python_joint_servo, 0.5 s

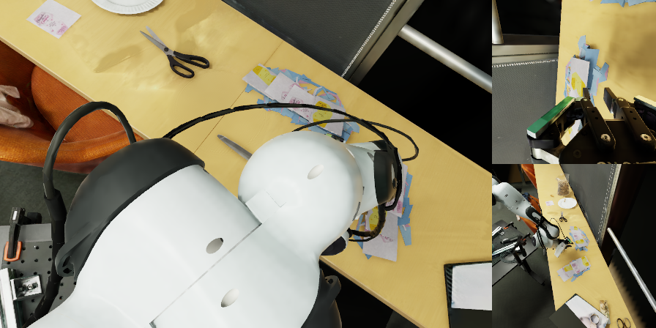R joints -51 42 1 -106 129 149 119, 497 -521 61, 76 -30 -57, -53 21 -82, 29. Camera 156 -197 852, 34 -16 -93, -5 -99 15
arm.servo_j([-0.885, 0.738, 0.012, -1.857, 2.253, 2.603, 2.081])
arm.gripper.move(0.029)

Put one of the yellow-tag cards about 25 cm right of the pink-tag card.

arm.servo_j([-0.855, 0.870, 0.014, -1.686, 2.246, 2.640, 2.119])
